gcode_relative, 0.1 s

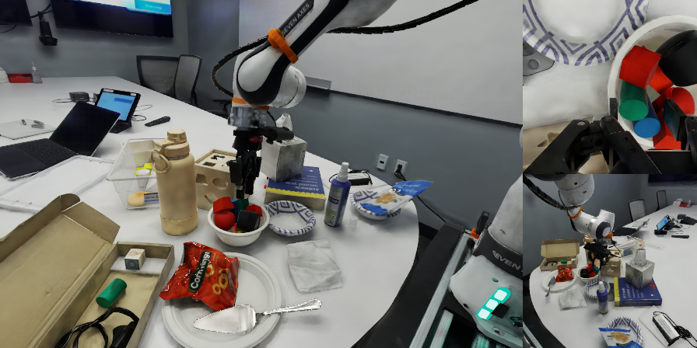R 523 156 96, -19 18 -97, -34 91 24, 48. Camera 75 565 446, 63 -65 -43, -70 -71 6

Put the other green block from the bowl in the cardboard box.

G91 G1 X-0.3 Y0.3 Z-1.3 A0.0 B-0.2 C0.0 S47.5
